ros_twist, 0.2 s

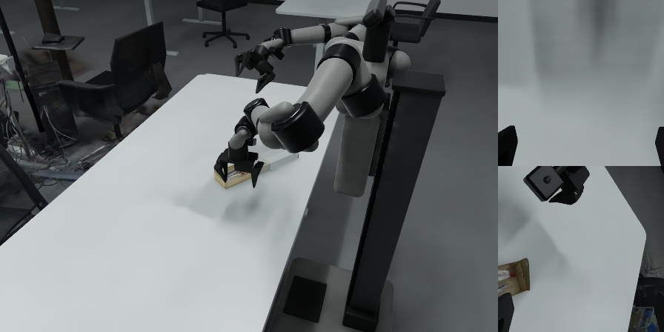R 361 -79 347, 7 87 -48, 61 35 72, 89. L 300 184 144, -3 1 -100, -100 -1 3, 89. Camera -34 1058 870, 27 -77 -58, -95 -33 0

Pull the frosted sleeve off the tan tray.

right_twist: {linear: {x: 0.040, y: 0.009, z: -0.057}, angular: {x: 0.22, y: 0.58, z: -0.50}}
right_gripper: {position: 0.089}
left_twist: {linear: {x: 0.000, y: 0.000, z: 0.000}, angular: {x: 0.00, y: 0.00, z: 0.00}}
left_gripper: {position: 0.089}
